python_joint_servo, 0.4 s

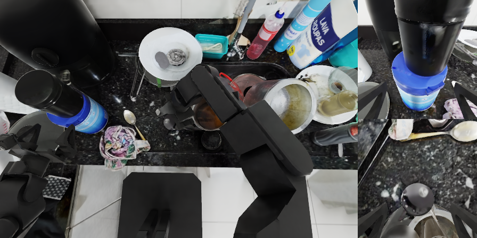R joints -58 24 61 -64 -18 88 25, 441 -108 62, -22 37 -90, 86 52 1, 92. L joints -3 -32 -26 132 11 39 -47, 371 222 182, 94 -1 -34, -1 -100 1, 99. Camera 283 -146 624, 26 2 -97, 1 -100 -1
right.servo_j([-1.019, 0.421, 1.069, -1.117, -0.322, 1.542, 0.430])
right.gripper.move(0.092)
left.servo_j([-0.060, -0.555, -0.461, 2.310, 0.188, 0.682, -0.826])
left.gripper.move(0.099)

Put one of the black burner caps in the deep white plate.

right.servo_j([-0.999, 0.418, 1.066, -1.118, -0.229, 1.534, 0.352])
